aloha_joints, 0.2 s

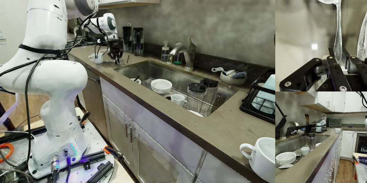R joints 52 33 -12 -83 -4 105 136, 510 417 22, -3 -26 -97, 100 -4 -2, 18. Camera -21 -494 349, 55 67 -50, 77 -63 0
[0.911, 0.580, -0.209, -1.448, -0.067, 1.831, 2.375, 0.21]

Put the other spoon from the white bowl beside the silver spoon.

[0.918, 0.564, -0.213, -1.491, -0.068, 1.887, 2.404, 0.00]
